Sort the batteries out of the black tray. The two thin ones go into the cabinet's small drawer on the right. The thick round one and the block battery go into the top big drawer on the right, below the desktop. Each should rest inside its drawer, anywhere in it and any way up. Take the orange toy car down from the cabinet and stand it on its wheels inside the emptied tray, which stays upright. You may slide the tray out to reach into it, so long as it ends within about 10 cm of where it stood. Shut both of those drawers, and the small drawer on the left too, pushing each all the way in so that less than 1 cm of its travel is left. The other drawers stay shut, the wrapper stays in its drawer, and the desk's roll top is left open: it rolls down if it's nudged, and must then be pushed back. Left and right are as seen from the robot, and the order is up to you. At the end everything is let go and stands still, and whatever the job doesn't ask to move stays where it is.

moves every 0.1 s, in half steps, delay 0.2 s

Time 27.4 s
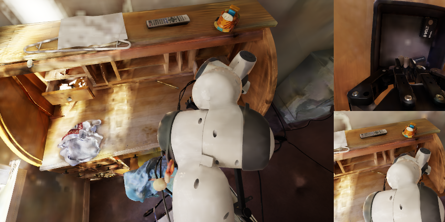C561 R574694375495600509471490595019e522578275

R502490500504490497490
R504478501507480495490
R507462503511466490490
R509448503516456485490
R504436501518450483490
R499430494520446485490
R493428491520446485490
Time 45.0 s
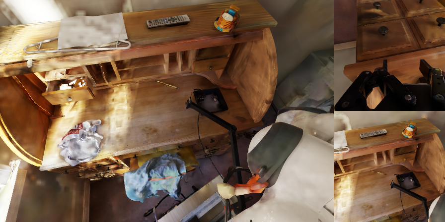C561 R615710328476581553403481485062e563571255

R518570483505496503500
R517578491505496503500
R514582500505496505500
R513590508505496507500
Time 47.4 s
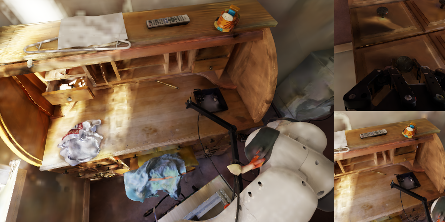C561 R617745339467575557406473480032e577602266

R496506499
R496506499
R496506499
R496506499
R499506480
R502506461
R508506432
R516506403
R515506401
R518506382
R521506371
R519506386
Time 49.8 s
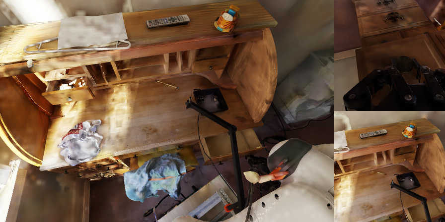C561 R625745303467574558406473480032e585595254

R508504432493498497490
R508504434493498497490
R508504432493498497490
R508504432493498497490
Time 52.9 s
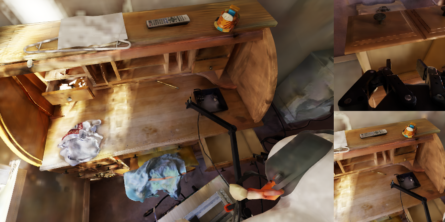C561 R618709304471586542405478479043e563566248

R463462546481494495493
R463464550481494493492
R459462565478494491494
R467464562485496492500
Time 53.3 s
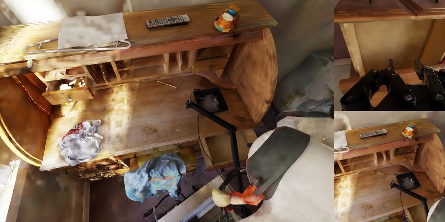C561 R612704312473591531405480476036e555563249

R464464572487496492494
R464466572486494490494
R463466578484494488500
R470472567489496492500
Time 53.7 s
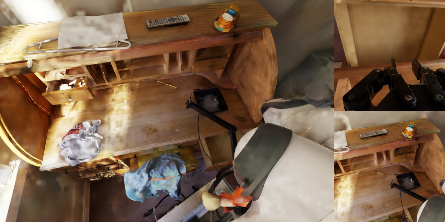C561 R606700322475594523406482472030e550562252

R468474572490496489500
R469476574490496489500
R466478582490496487500
R470484571492498489500
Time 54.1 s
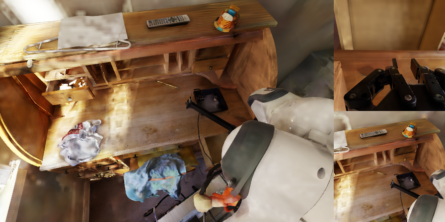C561 R600696331479596517406485469030e546562254

R469488576492498489495
R470492579494498487495
R469492588494496485500
R475496575496498488500
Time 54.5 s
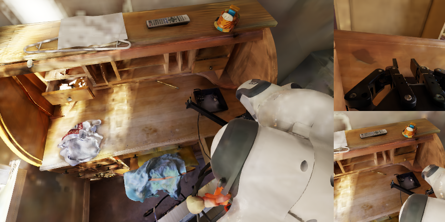C561 R595693341484598514407489465025e543563256

R472498579496498488500
R472498583498498486500
R467496592500498484500
R472498579500500486500
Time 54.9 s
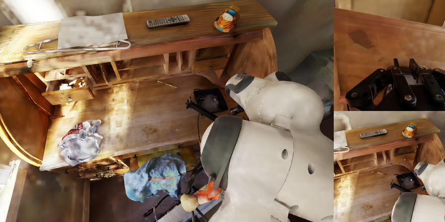C561 R590692352489599512408494462025e540565260

R468500582500500486500
R468500584500498484500
R467498592500498484500
R474500579500500486500
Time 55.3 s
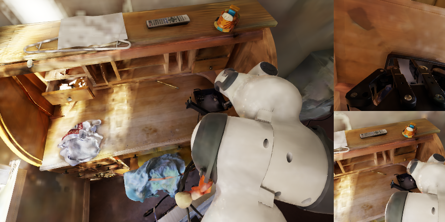C561 R584691362495599513409501459025e537567264

R472502583502500486500
R474504581502500486500
R474504579502498486500
R475504573502500486500
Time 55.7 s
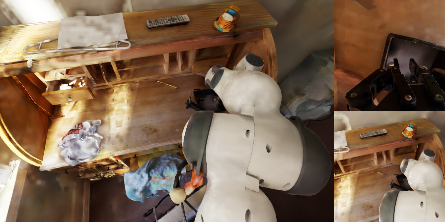C561 R579690372501599514410507457025e534571268

R479504564500500488500
R486510553500500490500
R493512546500502490500
R496514537501502492500
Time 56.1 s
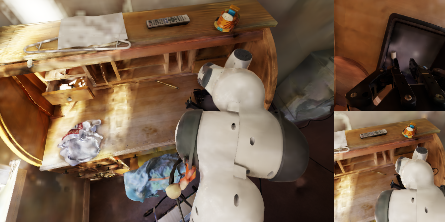C561 R575691380505599515412511455025e531574272

R495514535501502492500
R493514533501502492500
R493512533503502491500
R491512532503502491500
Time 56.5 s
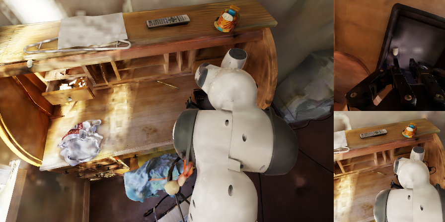C561 R575693383507599515412514454025e530577274

R492510528501502494500
R495506521501504496500
R497502519
R498500516
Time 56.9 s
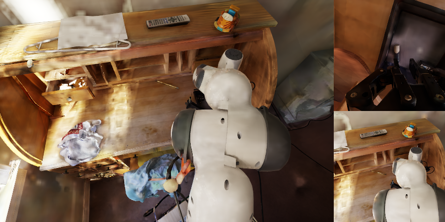C561 R574694386509598516413516453025e530579275

R496498515
R496500515
R496500513
R495502509
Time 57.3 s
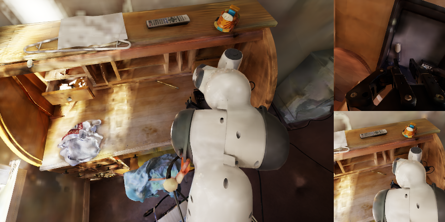C561 R574694386510598517413516454025e530579276

R499502504
hold
hold
R501498496
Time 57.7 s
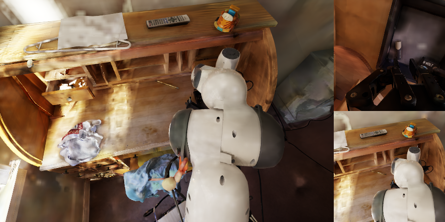C561 R573694388511598517412517455025e529580277

hold
R497498496
R497498496
R497498496
R497498496
R497498496
R497498496
R497498496
R497498496
R497498496
R497498496
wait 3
R503514504500496500500
R508532511
R508548515502494500500
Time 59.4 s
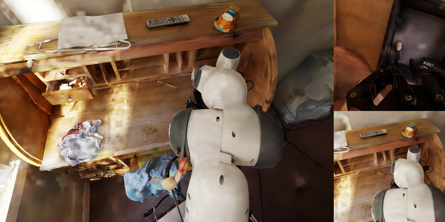C561 R574694388511598516412517455025e529581277

R513564518502494500500
R514568524504496499500
R514566528506496499500
R513554530506496499500
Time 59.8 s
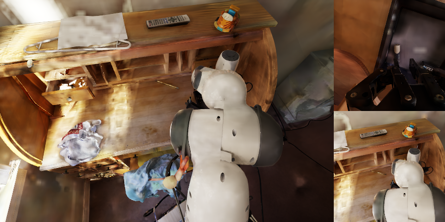C561 R574700387510598515413516454025e530582278

R510544529506496499500
R508538529506498499500
R508528527508498499500
R508528525508498499500
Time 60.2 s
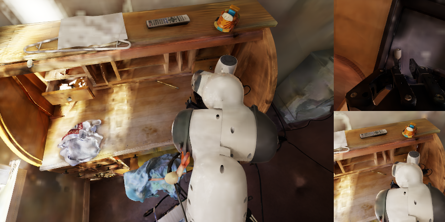C561 R575705387510598514413516453025e531586280

R508530525508498501500
R508530523506498501500
R508532523506498501500
R508532523506498501500
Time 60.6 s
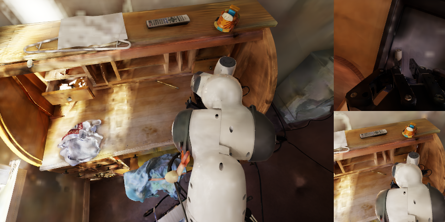C561 R575708387511598514413516453025e531587281

R508532523506498499500
R508526523508498499500
R506522523508498499500
R506518523508498501500
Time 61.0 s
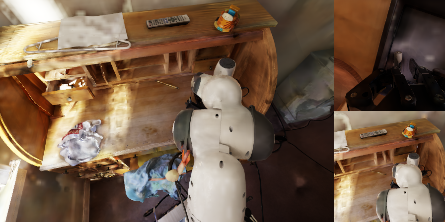C561 R575710387511598514413516453025e531589282

R505516521506498501500
R505516521506498501500
R505516521506498501500
R505514519
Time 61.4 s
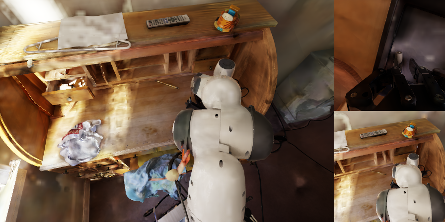C561 R575710388511598515414517453025e531590282

R504512514
R501506508
R501500504
hold
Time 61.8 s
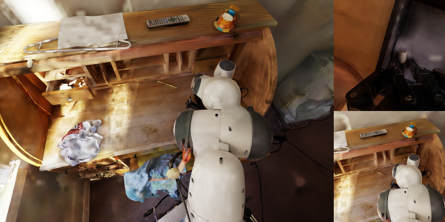C561 R576712390510598517414517452025e532591283

hold
hold
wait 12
R498502498500502500475
R498500498500502500475
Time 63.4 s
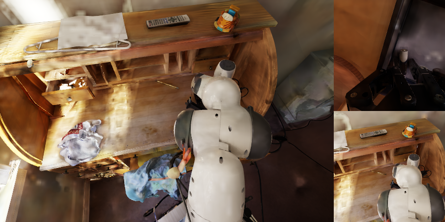C561 R576712391510598517414517452025e532592283

R498500498500502500478
R500500498500502500486
R500500498500502500486
R500500498500502500487
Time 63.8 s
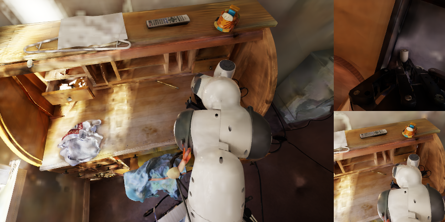C561 R576712391510598517414517453013e532592283

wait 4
R499478496
R497456494
R496430488
R493408483
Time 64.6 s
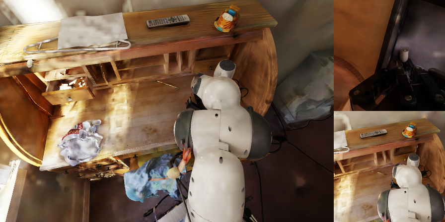C561 R576712391510598518413517453013e532590282

R490394471
R487388457
R490414459494498499490
R494442462493498497490
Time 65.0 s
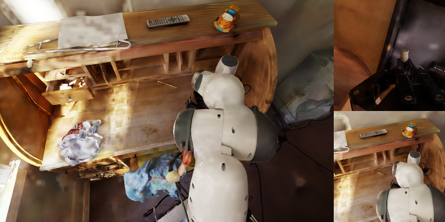C561 R575701391509598520413518454013e531585280

R499468470493498497490
R502484475493498495490
R505488481493498495490
R506486487495498495490
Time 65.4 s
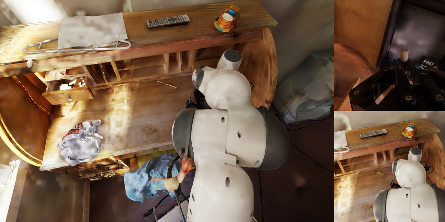C561 R573695388509598520413517454013e530579276

R503484491
R501484494
R499490496
R499496496
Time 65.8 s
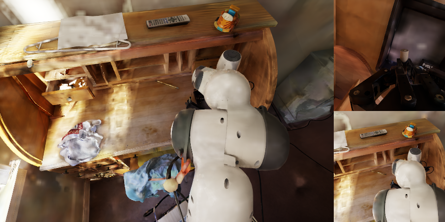C561 R574694387511598518414518453013e530579276

hold
R500504500
R500504502
R501502504
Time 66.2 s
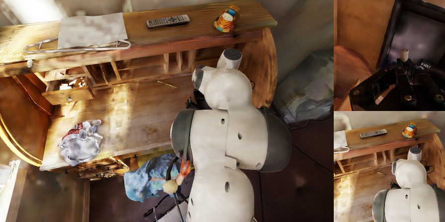C561 R574693386511598517414518453013e530578275

R501502504
R501502504
R501502504
R501502504
R501502504
R501502504
R501502504
R501502504
R501502504
R501502504
R501502504
R515492479499506504490
R527482453499512508490
R529482451497512509490
R534478430498514512490
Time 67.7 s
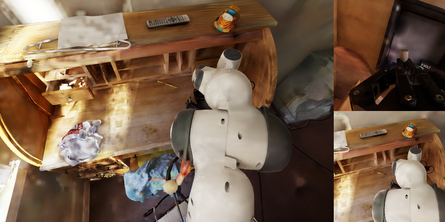C561 R575693385511598517413518454013e530577274

R532476416496516517490
R532476402497518519490
R520478418496514517490
R519482414497512519490
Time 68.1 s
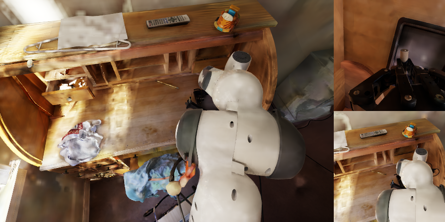C561 R583692377509598515409514462013e533574271

R517488412497512519490
R524494403497512519490
R516494419498508516490
R518498418498508516490
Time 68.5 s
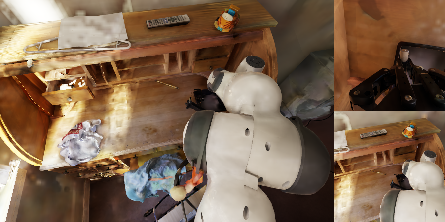C561 R588691366505599513405509469013e536570267

R520502416497510519490
R525506409497512519490
R517502427498508516490
R519504424498508516490
